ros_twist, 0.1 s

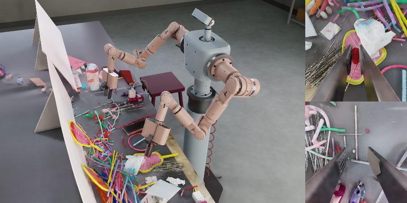R 541 -360 62, 21 7 -98, 31 -95 0, 40. L 471 303 71, 42 27 -87, 53 -85 0, 13. Camera 870 1475 1268, -28 -78 -56, -94 34 0

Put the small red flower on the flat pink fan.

right_twist: {linear: {x: 0.000, y: 0.000, z: 0.000}, angular: {x: 0.00, y: 0.00, z: 0.00}}
right_gripper: {position: 0.040}
left_twist: {linear: {x: -0.005, y: 0.009, z: -0.004}, angular: {x: 0.00, y: 0.00, z: 0.00}}
left_gripper: {position: 0.008}
